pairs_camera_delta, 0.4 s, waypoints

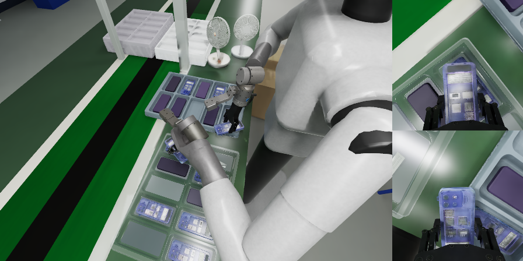R 144 -21 813, -17 66 73, -26 -75 61, 55. L -78 69 751, -27 25 93, 78 -51 36, 55. Camera 714, 0 -58 -81

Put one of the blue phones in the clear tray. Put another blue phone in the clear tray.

R: position x=-42 y=+79 z=-58 rotation rx=+0.3 ry=+13.3 rz=+19.9 grip=-40 | L: position x=-33 y=+91 z=-66 rotation rx=+0.3 ry=-15.1 rz=-20.5 grip=-40
